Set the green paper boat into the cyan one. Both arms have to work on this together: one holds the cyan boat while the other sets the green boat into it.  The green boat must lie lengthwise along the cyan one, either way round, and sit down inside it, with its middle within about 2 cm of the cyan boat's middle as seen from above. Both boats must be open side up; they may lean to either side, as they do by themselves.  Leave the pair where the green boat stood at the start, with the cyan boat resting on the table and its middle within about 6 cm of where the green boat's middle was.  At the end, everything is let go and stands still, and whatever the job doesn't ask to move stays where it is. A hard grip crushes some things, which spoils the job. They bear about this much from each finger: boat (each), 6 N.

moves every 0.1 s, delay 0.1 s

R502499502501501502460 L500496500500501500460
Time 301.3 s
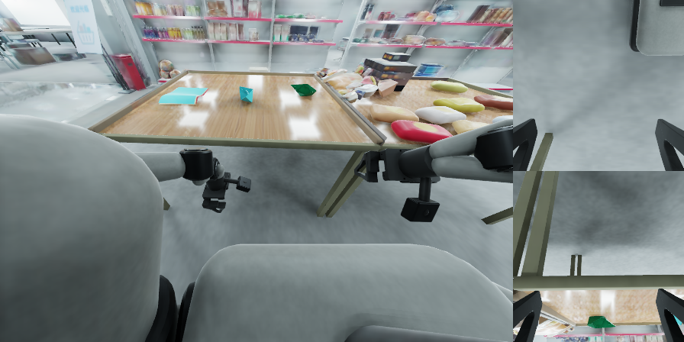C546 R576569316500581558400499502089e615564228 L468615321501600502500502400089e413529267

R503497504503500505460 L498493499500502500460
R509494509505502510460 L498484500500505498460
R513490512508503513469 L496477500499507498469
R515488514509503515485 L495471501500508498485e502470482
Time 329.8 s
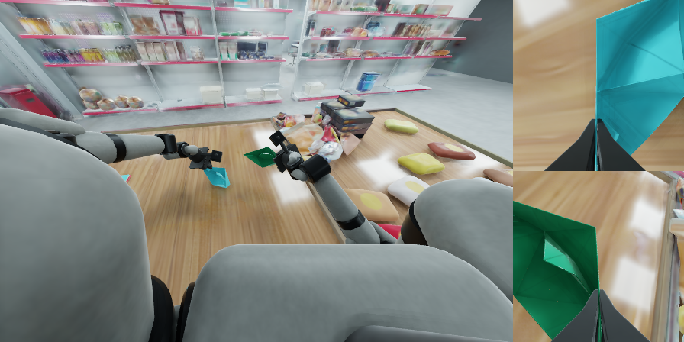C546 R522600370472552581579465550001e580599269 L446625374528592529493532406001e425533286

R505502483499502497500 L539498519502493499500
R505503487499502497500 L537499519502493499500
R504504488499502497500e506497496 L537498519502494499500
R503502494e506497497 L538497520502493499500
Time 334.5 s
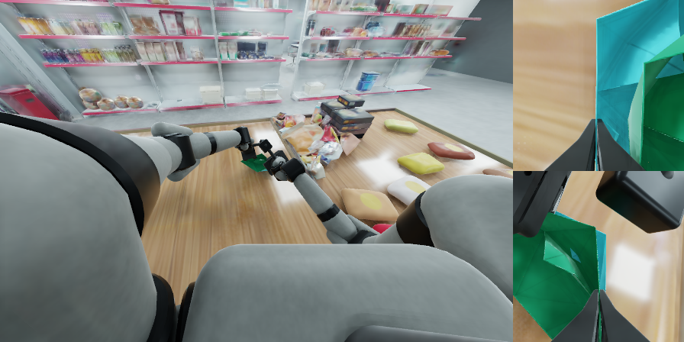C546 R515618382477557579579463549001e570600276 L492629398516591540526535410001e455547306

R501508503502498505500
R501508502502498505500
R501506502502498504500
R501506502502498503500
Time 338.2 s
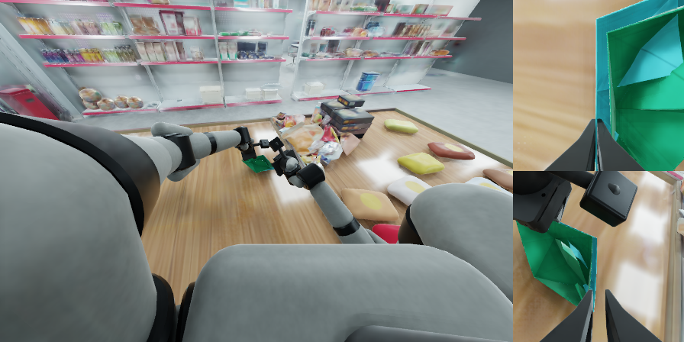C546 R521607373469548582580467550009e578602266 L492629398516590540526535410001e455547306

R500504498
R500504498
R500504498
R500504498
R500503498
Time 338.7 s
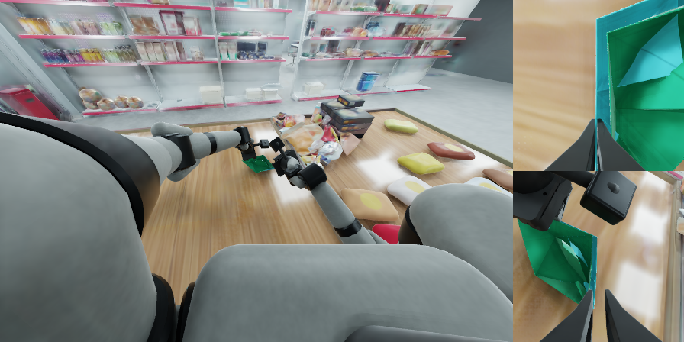C546 R521607372469549582580467550009e578602265 L492629398516590540526535410001e455547306

hold
hold
hold
hold
L500499500500499500510
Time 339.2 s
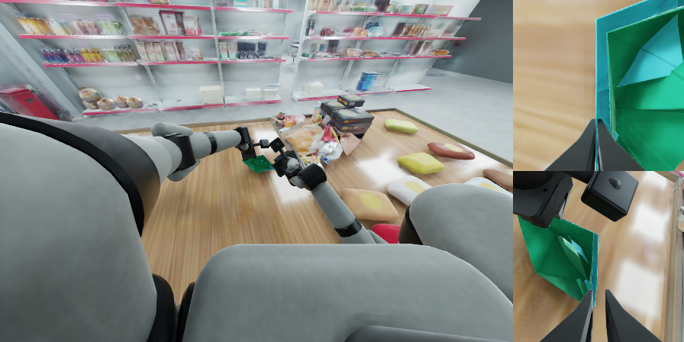C546 R521608372469549581580467551009e578602265 L492629398516590540526535410001e455547306

L500499500500499500510
L499500500500499500506
hold
hold
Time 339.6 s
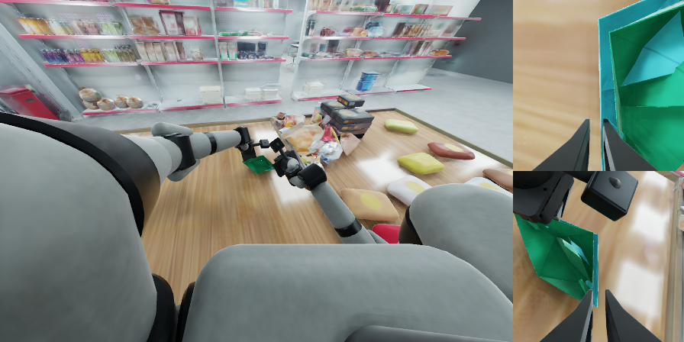C546 R521608372469549581580467551009e579602265 L492629398515591540527535410010e455547306

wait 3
L500495499
L500492498
L499482495
L494473494
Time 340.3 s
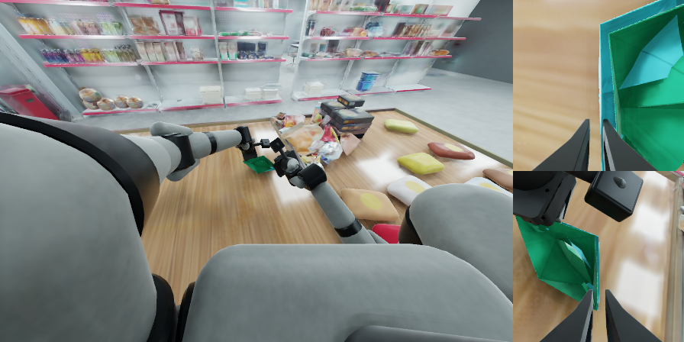C546 R521608372469549581580467551009e579602265 L494628396516591539528534410010e454546305

L487465494
L482461493
L481467495
L484474496
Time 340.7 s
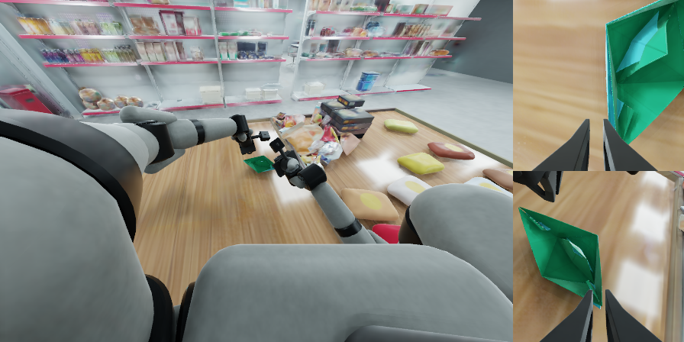C546 R521608372469549581580467551009e579602265 L491614394516590540528535411010e448538303

L492488496
L497498496
L498502497
L499502497
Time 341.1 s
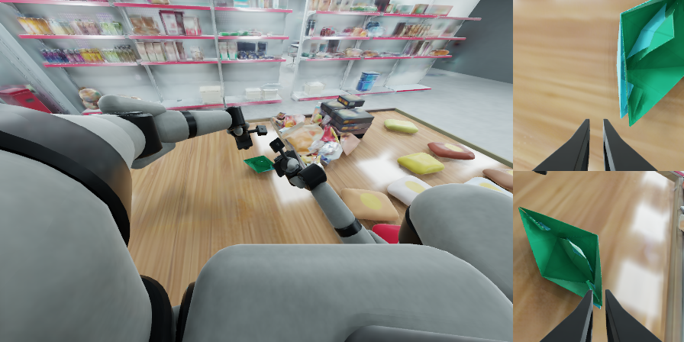C546 R521608372469549581580467551009e579602265 L488609394516590542528536411010e445534301

L499502497
L498502497
L499500498
hold
hold
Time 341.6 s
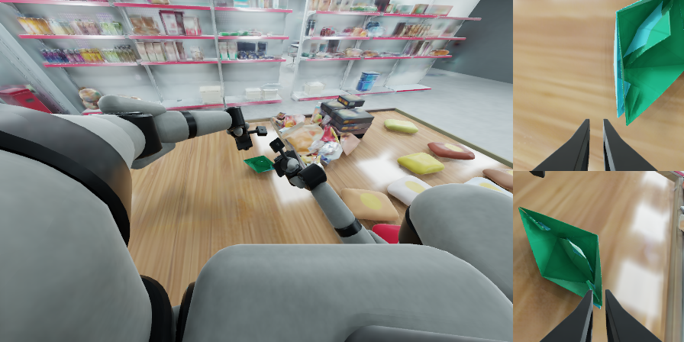C546 R521608372469549581580467551009e579602265 L488610393515590540528535411010e445534301

hold
hold
hold
hold
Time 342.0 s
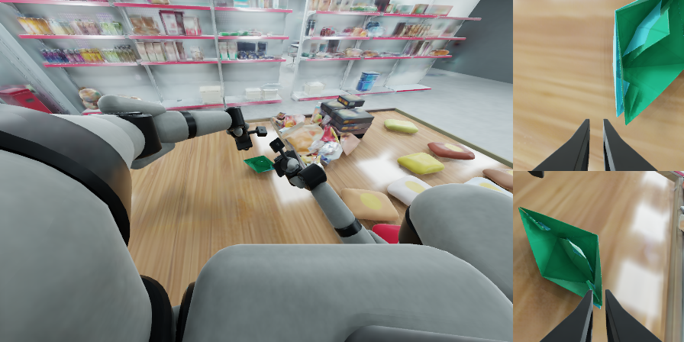C546 R521608372469549581580467551009e579602265 L488610393516590540528535410010e445534301

hold
hold
hold
hold
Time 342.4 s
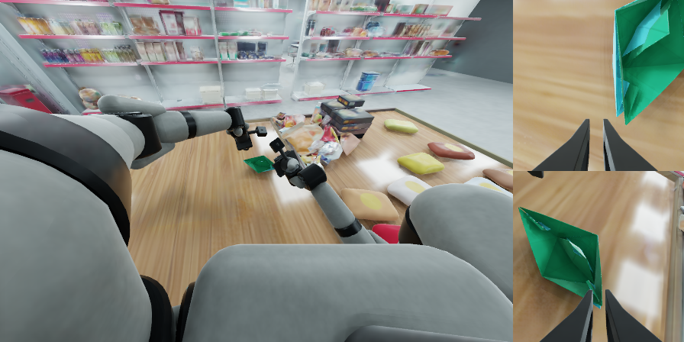C546 R521608372469549581580467551009e579602265 L488610393515590540528535410010e445534301

hold
hold
hold
hold
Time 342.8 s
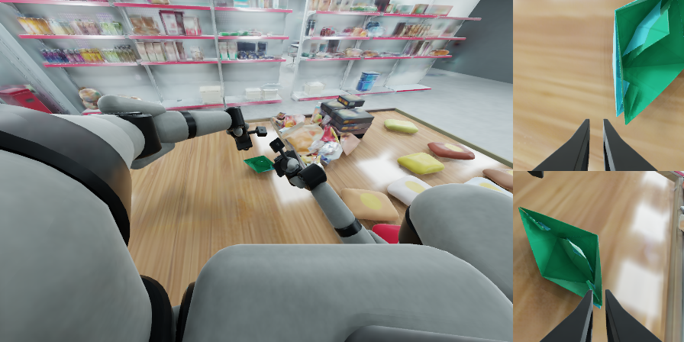C546 R521608372469549581580467551009e579602265 L488610393515590540528535410010e445534301

done
